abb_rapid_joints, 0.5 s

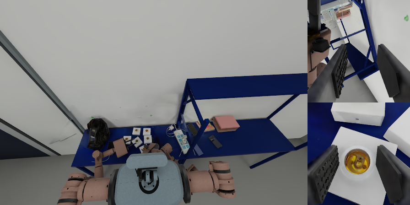R joints 113 -102 -122 -91 9 77 -8, 372 56 42, 46 46 -76, 70 -71 -1, 43. L joints -86 -100 77 -103 -81 83 -80, 407 148 144, 37 -93 1, 89 36 29, 36. Camera -101 -22 1219, 68 -4 -73, -6 -100 -1
T_ROB_R: MoveAbsJ [113.1,-102.4,-122.4,-90.9,9.1,77.0,-7.9], vmax, fine, tool0;
T_ROB_R: g_MoveTo 42.7;
T_ROB_L: MoveAbsJ [-85.6,-100.4,77.5,-103.2,-80.7,82.7,-79.9], vmax, fine, tool0;
T_ROB_L: g_MoveTo 36.1;

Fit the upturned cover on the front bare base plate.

T_ROB_R: MoveAbsJ [113.5,-102.8,-122.2,-91.1,8.8,78.6,-7.5], vmax, fine, tool0;
T_ROB_R: g_MoveTo 0.6;
T_ROB_L: g_MoveTo 36.3;
